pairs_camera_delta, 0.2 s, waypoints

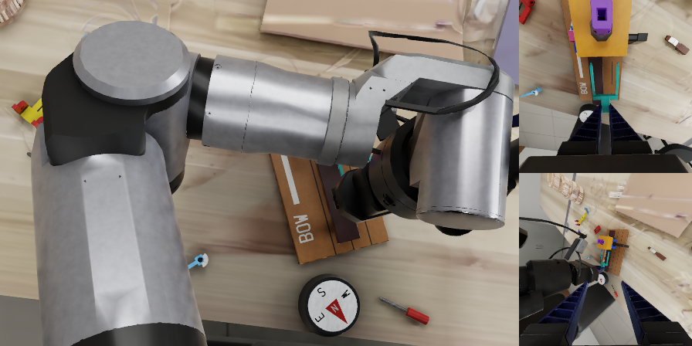R 271 -60 648, -76 14 63, 60 -22 77, 64. L 134 35 765, -11 16 98, 96 -25 15, 15. Camera 847, 12 -16 -98

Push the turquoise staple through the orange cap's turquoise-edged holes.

R: position x=+0 y=+0 z=+0 rotation rx=+0.0 ry=+0.1 rz=-0.1 grip=+1 | L: position x=-3 y=-3 z=-1 rotation rx=+0.5 ry=-0.1 rz=+0.4 grip=-15
